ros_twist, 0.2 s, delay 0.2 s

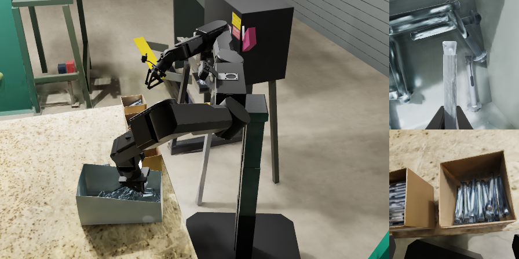R 475 -296 190, 59 37 -72, 24 -93 -29, 99. L 432 341 97, -21 -13 -97, -97 16 19, 9. Base. Camera 197 1556 1203, 3 -83 -56, -100 -3 0

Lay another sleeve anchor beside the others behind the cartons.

right_twist: {linear: {x: 0.000, y: 0.000, z: 0.000}, angular: {x: 0.00, y: 0.00, z: 0.00}}
right_gripper: {position: 0.099}
left_twist: {linear: {x: 0.004, y: 0.003, z: 0.001}, angular: {x: 0.03, y: 0.00, z: -0.03}}
left_gripper: {position: 0.000}
cmd_vel: {linear: {x: 0.000, y: 0.000}, angular: {z: 0.00}}
